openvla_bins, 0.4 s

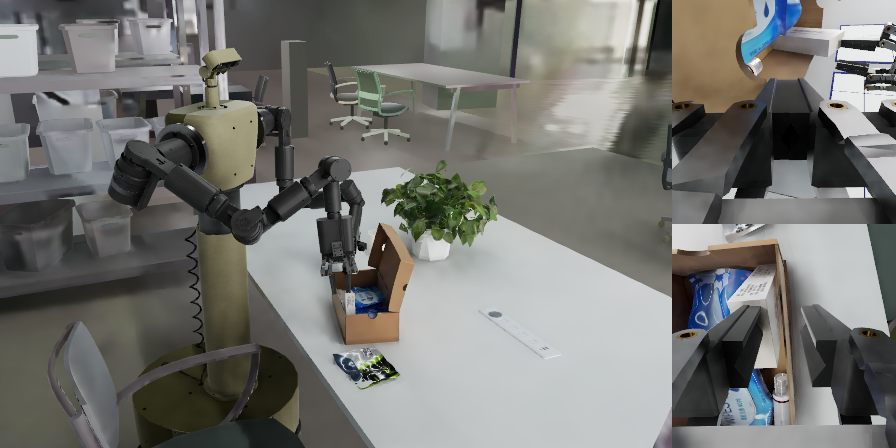R 14 178 1697, 9 97 21, -99 10 -3, 26. L 33 136 1929, -13 62 -78, -4 -78 -62, 0. Camera 895, 0 -94 -34

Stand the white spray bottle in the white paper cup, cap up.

128 139 107 128 128 128 90 128 128 128 128 128 128 0
